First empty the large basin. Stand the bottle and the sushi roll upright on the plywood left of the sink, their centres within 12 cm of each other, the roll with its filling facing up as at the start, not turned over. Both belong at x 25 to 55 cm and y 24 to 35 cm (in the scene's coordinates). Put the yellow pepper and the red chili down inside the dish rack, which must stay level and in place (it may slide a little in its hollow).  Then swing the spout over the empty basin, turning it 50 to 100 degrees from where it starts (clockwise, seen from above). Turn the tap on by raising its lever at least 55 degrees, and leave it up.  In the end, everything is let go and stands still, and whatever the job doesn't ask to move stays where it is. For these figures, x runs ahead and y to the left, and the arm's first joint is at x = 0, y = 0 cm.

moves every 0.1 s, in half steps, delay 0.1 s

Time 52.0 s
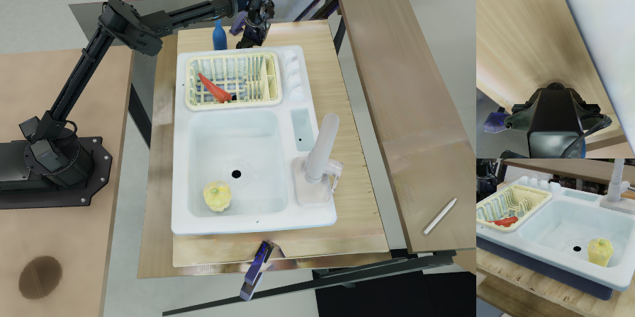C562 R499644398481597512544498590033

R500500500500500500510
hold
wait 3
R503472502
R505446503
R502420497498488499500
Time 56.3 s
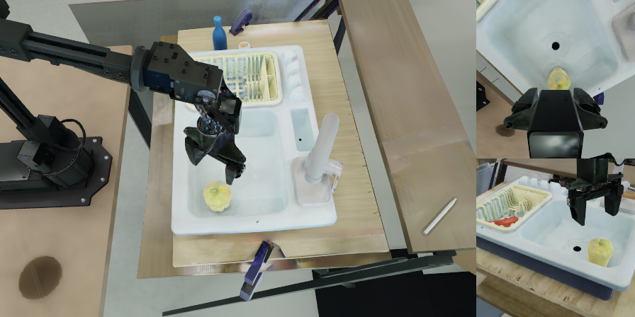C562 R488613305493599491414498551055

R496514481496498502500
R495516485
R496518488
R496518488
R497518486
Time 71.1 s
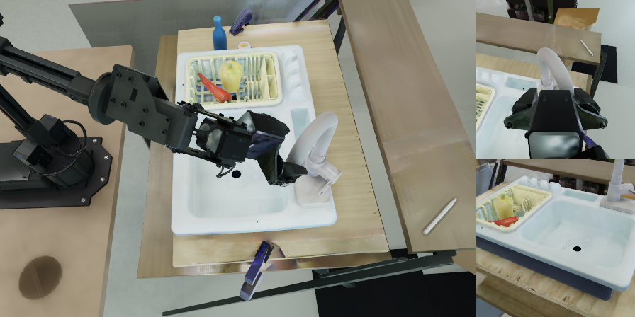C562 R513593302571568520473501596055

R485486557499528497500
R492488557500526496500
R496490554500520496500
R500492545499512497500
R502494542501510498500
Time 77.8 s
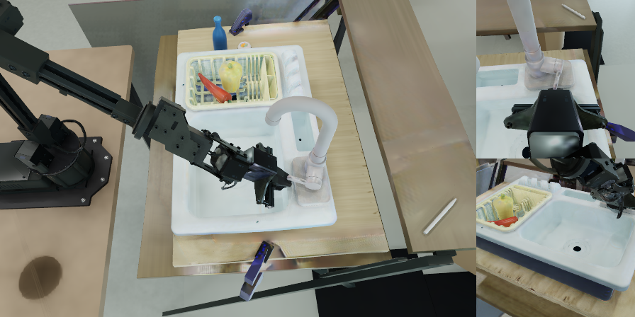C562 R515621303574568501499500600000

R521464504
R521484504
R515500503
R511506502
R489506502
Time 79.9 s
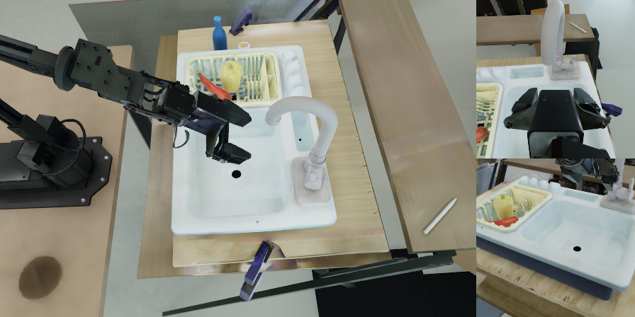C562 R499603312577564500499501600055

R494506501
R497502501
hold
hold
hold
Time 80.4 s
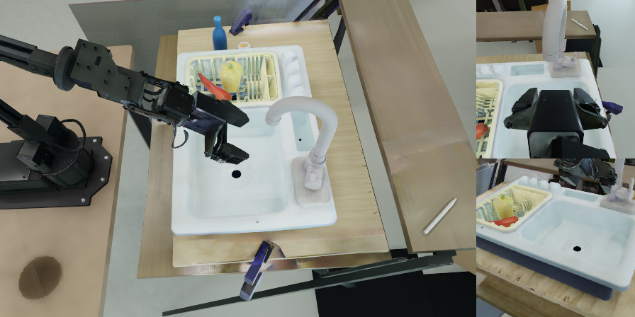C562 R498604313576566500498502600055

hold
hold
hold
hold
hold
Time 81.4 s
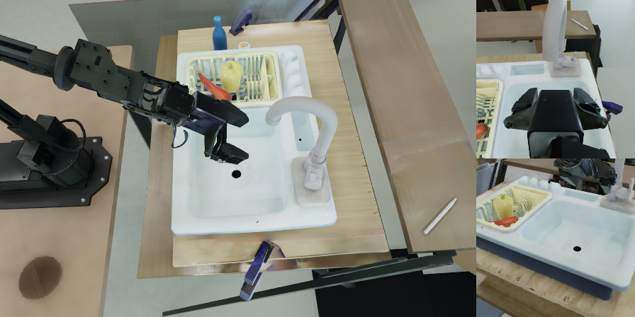C562 R498604313575566500498502600055

done
